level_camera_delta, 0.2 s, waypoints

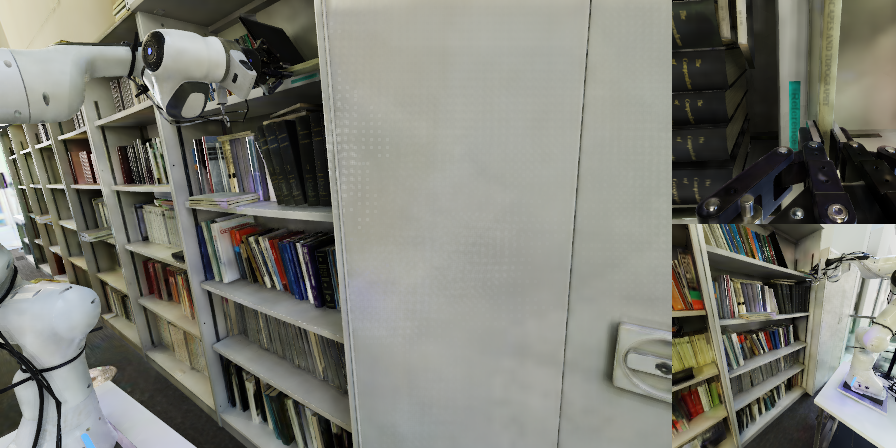R -108 -204 920, 62 -1 78, 0 -100 -1, 11. Camera 621, -2 22 97, 100 9 0

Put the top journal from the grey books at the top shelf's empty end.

R521497519499501499489
